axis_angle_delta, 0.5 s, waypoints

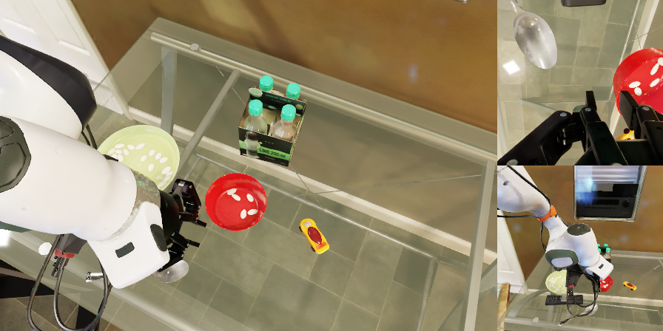R 557 -38 99, 31 7 -95, 36 91 18, 30. Camera 639 -186 633, 3 45 -89, 100 -7 0

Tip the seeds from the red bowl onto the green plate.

position: 3.2 1.3 -1.3; rotation: 0.28 -0.44 -0.85 7.7; gripper: 3.0
